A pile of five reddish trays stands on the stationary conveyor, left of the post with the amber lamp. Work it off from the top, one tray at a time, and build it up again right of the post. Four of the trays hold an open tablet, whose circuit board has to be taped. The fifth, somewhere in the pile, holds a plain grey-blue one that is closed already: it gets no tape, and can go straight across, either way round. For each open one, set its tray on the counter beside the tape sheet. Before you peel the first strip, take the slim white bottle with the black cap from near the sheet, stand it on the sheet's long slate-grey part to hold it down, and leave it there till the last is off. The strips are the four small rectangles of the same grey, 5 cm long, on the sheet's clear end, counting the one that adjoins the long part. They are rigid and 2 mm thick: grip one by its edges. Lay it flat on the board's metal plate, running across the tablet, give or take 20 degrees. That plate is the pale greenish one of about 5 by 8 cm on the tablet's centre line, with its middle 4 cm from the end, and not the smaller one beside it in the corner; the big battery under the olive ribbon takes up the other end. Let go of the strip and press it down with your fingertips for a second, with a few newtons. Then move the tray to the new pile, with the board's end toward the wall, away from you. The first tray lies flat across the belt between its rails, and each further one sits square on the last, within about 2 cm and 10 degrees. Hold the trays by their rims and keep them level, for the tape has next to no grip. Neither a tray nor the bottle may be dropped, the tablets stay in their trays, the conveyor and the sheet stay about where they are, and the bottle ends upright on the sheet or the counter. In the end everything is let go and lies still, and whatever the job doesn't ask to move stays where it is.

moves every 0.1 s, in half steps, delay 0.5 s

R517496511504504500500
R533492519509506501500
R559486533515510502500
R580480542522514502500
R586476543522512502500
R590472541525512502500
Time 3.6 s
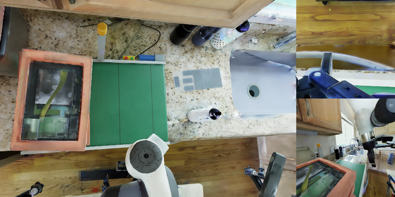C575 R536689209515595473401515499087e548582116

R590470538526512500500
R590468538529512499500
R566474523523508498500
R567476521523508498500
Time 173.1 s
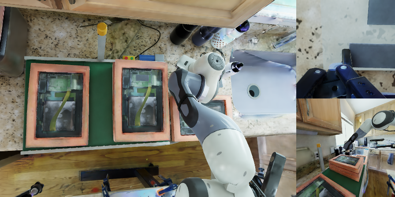C575 R596734301500600501515501401053e569613199

R499496497
R499482497
R499456497
R499430497
R504394483
R507364471500504500490
R512382441503506499490
R516416415503508499490
R517452392502510501490
R517474385502510501490
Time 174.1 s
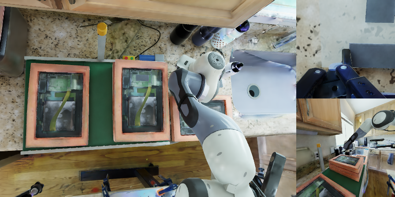C575 R595732301500600499516499401053e569612198

R517482388504510500490
R515480391507510500490
R514476393507510500490
R514474393507510500490
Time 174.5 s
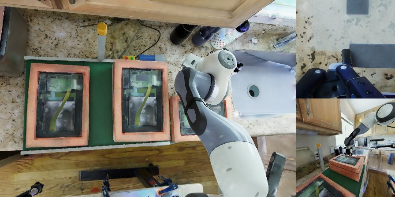C575 R597720297500600499515499401053e568605193

R513472394509508501490
R508470424509506501490
R507478433509506501490
R505484444509506501490
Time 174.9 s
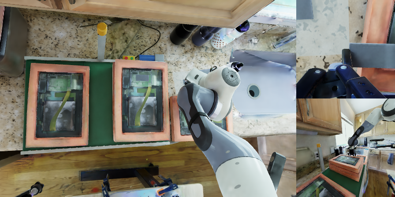C575 R600721281500600496510496401053e568598185

R505490448508506503490
R506492454508506503490
R506488461511504502490
R503480476511504502490
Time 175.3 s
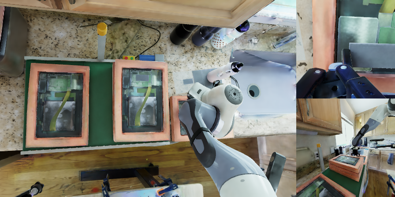C575 R602722266501600496507496400053e566592176

R501482487511504502490
R500482493508502503490
R501488498508502503490
R503492499509502501490
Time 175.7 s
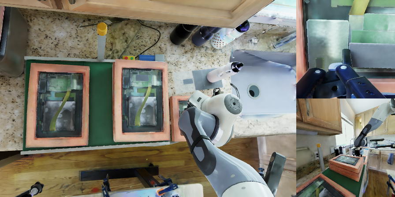C575 R603725258501600496505496400053e566590173

R502496501511502502490
R503498502509502501490
R503494502508504503490
R504490505508504503490
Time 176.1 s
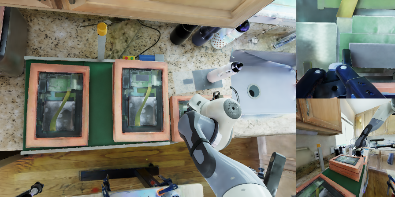C575 R603726256501600496504496400053e566589172

R506488506508504503490
R506486509508504503490
R506486509508504503490
R506486509508504503490
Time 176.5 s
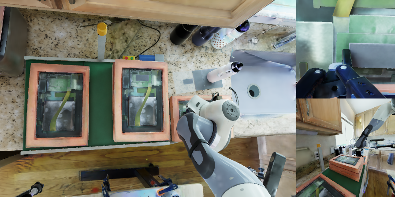C575 R603727255501600497505496400053e566589172

R507488504506502502490
R503488502
R500490500
R498490499
R497492498
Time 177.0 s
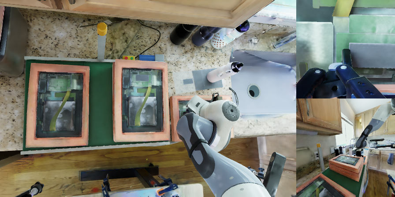C575 R603728255500600497504497400053e566589172

R498494496
R496496495
R496500495
R498500496
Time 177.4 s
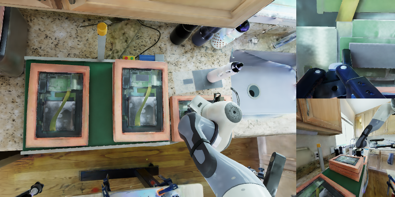C575 R604727256500600499503499400053e566589172

hold
hold
hold
hold
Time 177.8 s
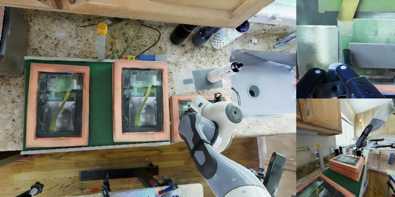C575 R604726256500600500503500400053e566589172

R499506502
R500510504
R500514504
R500516507
R500516507500500500520
R500514507500500500520
R500514507500500500520
R502514508500500500513
R502514508
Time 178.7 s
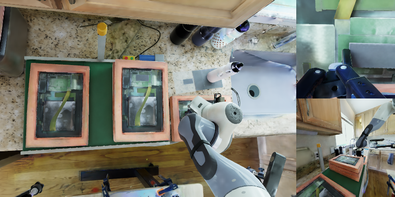C575 R603726255500600500503500400053e566589171

R502514508
R501510510
R501508510
R501502510
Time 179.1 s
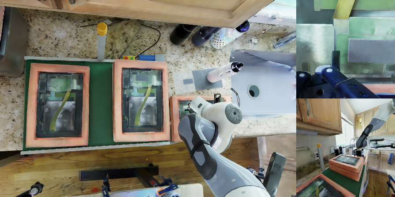C575 R603726255500600500503500400073e566589171

R502498508
R501496506
R504488505
R505480503
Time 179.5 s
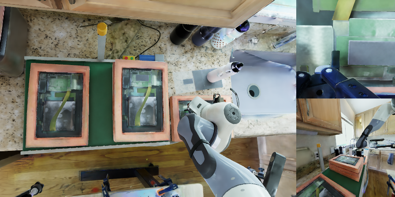C575 R603728255500600499503499400073e566589172

R504478500
R503476495
R499480490
R499482487
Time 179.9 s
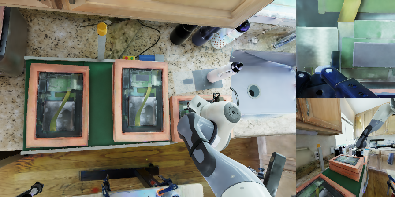C575 R604728256500600500503500400073e566590173

R498484485497500501460
R498484485497500501460
R498484485497500501460
R498484485497500501460
